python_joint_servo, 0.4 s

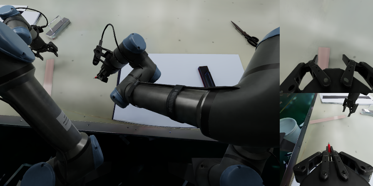R joints -37 -117 -105 -14 111 -29, 454 214 145, 3 64 -77, 100 -4 0, 10. L joints -57 -128 -82 -61 88 15, 659 587 39, 0 -4 -100, 29 -95 4, 87. Camera 74 2 748, 43 0 -90, 1 -100 0
right.servo_j([-0.649, -2.037, -1.827, -0.247, 1.946, -0.501])
right.gripper.move(0.010)
left.servo_j([-1.001, -2.235, -1.437, -1.059, 1.538, 0.260])
left.gripper.move(0.087)

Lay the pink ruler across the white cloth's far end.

right.gripper.move(0.000)
left.servo_j([-0.988, -2.293, -1.391, -1.026, 1.570, 0.369])
left.gripper.move(0.088)
